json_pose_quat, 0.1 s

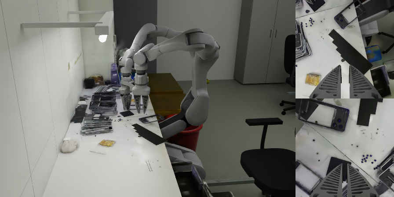R 494 -57 64, 1 0 -100, 75 66 1, 11. L 410 261 169, -1 -5 -100, -97 24 0, 24. Camera 526 1787 808, -9 -93 -34, -100 10 0
{"right": {"position": [0.494, -0.057, 0.064], "rotation": [0.002, 0.411, 0.912, 0.003], "gripper": 0.011}, "left": {"position": [0.410, 0.261, 0.169], "rotation": [0.022, 0.615, -0.788, 0.017], "gripper": 0.024}}

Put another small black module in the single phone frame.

{"right": {"position": [0.519, -0.006, 0.055], "rotation": [0.002, 0.304, 0.953, 0.003], "gripper": 0.010}, "left": {"rotation": [0.022, 0.616, -0.787, 0.017], "gripper": 0.025}}
